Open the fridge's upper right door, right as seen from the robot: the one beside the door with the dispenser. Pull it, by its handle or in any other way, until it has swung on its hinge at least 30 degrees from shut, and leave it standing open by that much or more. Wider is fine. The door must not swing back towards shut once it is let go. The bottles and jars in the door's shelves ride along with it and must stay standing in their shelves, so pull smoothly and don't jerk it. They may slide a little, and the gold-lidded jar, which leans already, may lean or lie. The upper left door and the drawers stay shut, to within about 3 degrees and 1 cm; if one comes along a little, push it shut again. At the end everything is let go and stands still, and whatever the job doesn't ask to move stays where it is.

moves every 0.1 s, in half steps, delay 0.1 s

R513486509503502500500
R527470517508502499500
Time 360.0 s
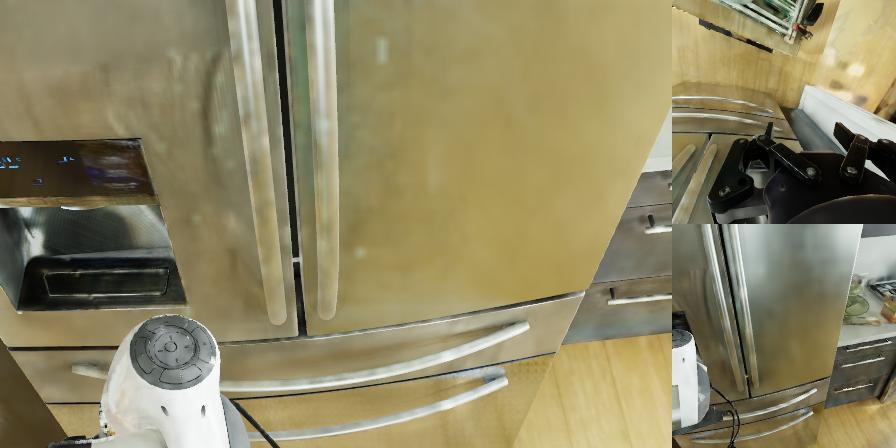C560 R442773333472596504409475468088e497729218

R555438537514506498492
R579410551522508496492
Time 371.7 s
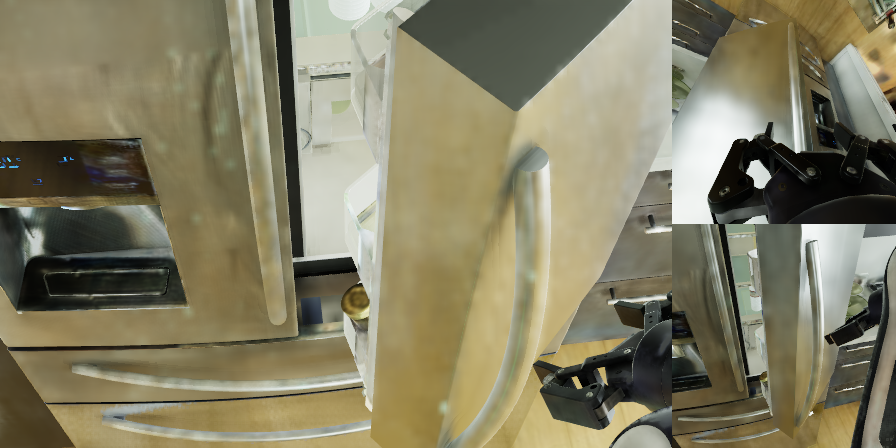C560 R549701338463577552419500442088e512723236

hold
hold
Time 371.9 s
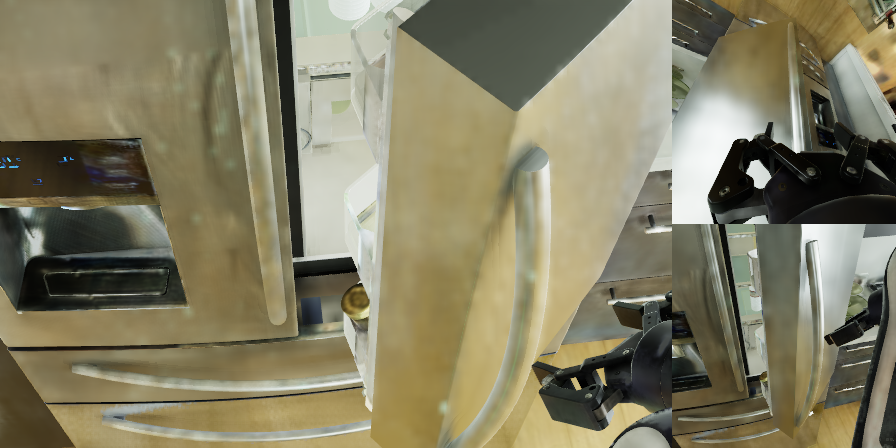C560 R548701337462577552419500441088e512723236

hold
hold
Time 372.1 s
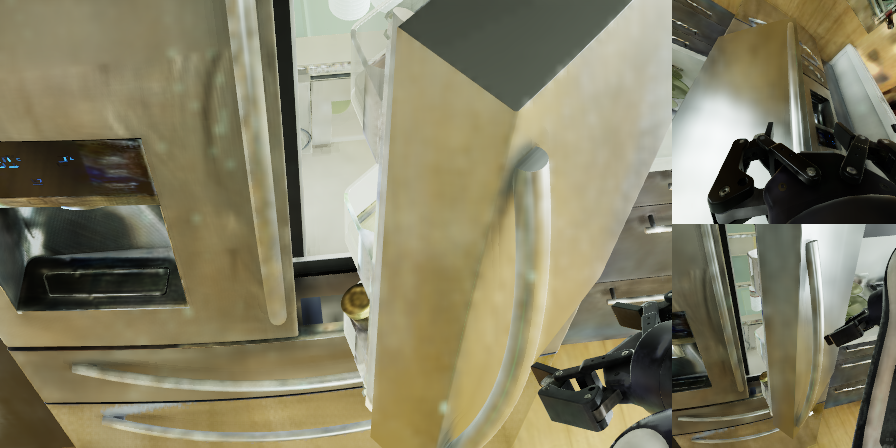C560 R548701337462577552419500441088e512723236

hold
hold
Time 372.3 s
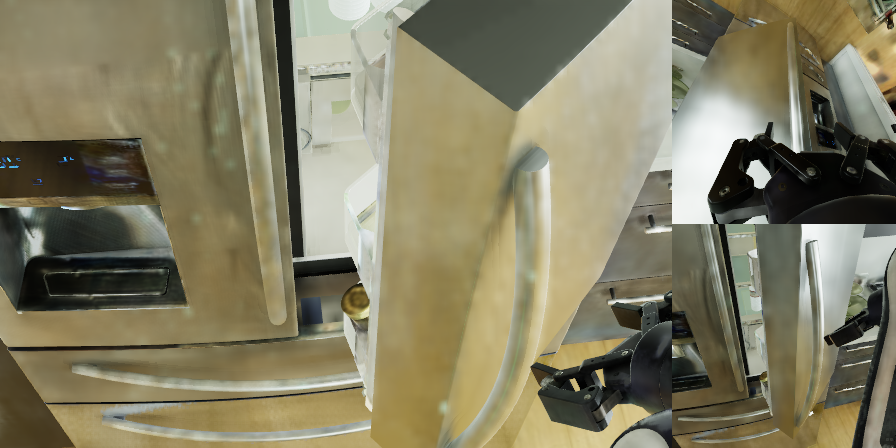C560 R548701337462577552419500441088e512723236

hold
hold
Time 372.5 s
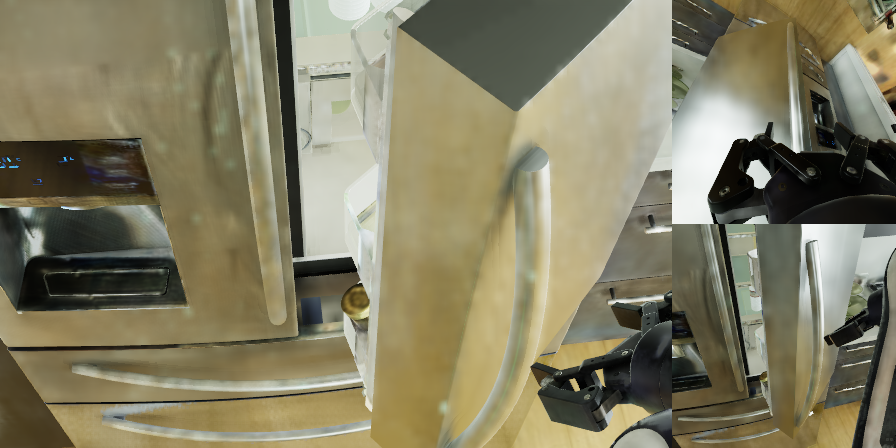C560 R548701337462577552419500441088e512723236

done
